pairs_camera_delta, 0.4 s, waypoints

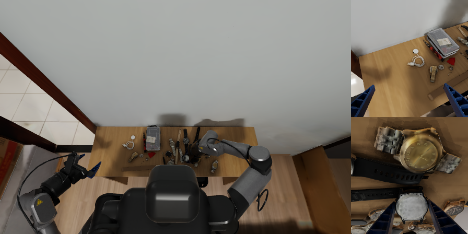R 73 273 1115, -34 49 80, 10 86 -49, 48. L -442 224 880, 34 -39 85, 92 34 -21, 101. Camera 1143, 0 -45 -89

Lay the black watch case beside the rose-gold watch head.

R: position x=+8 y=+8 z=-32 rotation rx=+2.0 ry=+5.4 rz=-2.7 grip=-44
